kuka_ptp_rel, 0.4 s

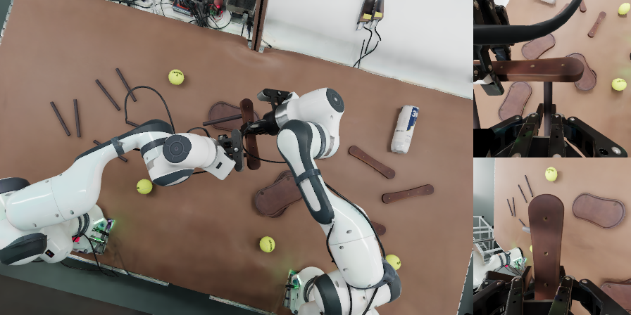R joints 21 20 8 -81 36 101 -1, 514 -65 404, -30 55 -78, 30 -72 -62, 45. L joints -31 11 -23 -98 -4 129 18, 426 -39 388, 12 -36 -93, -93 -36 2, 14. Camera 367 -64 1436, 6 1 -100, 28 -96 1

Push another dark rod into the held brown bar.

R: PTP_REL {A1 0.68, A2 0.29, A3 -0.01, A4 0.99, A5 -2.13, A6 -0.33, A7 0.33}
L: PTP_REL {A1 -0.07, A2 0.05, A3 -0.05, A4 0.01, A5 0.16, A6 0.10, A7 -0.14}
L: GRIP(0.0)
